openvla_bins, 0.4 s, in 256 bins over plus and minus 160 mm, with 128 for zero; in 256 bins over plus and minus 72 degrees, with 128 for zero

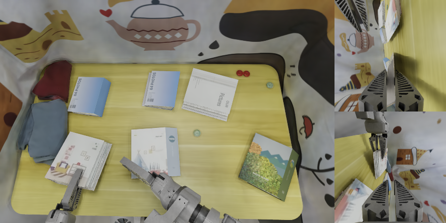R -123 157 625, -80 -43 41, -12 -56 -82, 20. L -292 213 691, 10 -81 57, -8 57 82, 27. Camera 780, -2 -33 -94

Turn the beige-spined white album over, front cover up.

128 128 128 128 128 128 45 129 130 139 128 128 127 109
